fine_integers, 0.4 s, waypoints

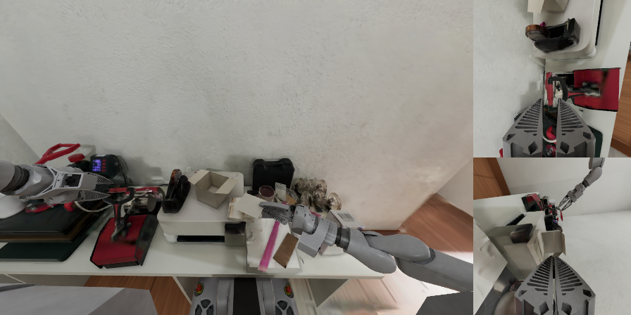R 252 -67 241, 51 86 -6, 11 1 99, 1. L 268 527 313, 64 5 -77, -77 -5 -64, 36. Base. Camera -115 25 703, 84 2 -54, 1 -100 -1
25189,-6748,24062,6377,19928,19163,120,26760,52697,31284,-18748,17415,-6225,3574,0,0,0

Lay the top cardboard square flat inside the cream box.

30399,-7023,31025,7487,22063,18882,0,26745,52690,31272,-18739,17417,-6222,3726,0,0,6
